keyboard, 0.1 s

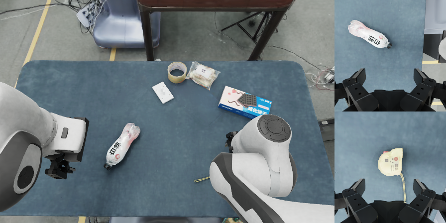R 224 746 140, 0 100 -1, 13 -1 -99, 85. L -258 562 120, -1 100 0, -4 0 -100, 85. Camera 868, -1 92 40, 100 1 0

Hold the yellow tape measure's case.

R> a1 f6 w1
